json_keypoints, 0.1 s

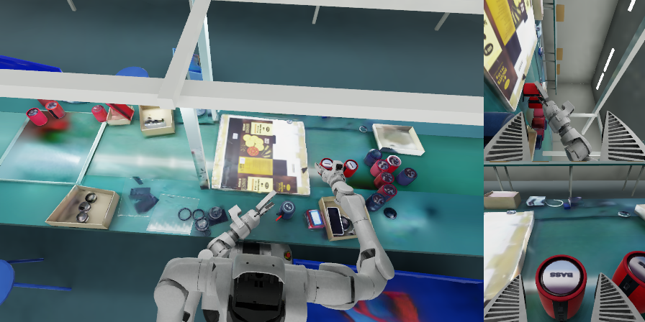R 696 -387 72, 81 -1 -59, -1 -100 0, 114. L 405 -75 200, 74 -67 3, 1 5 100, 119. Camera -106 44 1336, 53 3 -85, 9 -100 2
{"right": {"points": [599.0, -386.4, 142.4, 696.9, -320.4, 72.3, 695.3, -454.2, 71.7]}, "left": {"points": [315.6, 5.5, 196.7, 405.3, -71.2, 269.5, 404.5, -78.1, 130.9]}}

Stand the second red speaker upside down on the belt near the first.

{"right": {"points": [592.3, -386.7, 166.6, 690.0, -320.1, 96.2, 688.1, -455.0, 95.2]}, "left": {"points": [315.9, 5.6, 196.8, 405.6, -71.2, 269.9, 404.6, -78.1, 130.4]}}
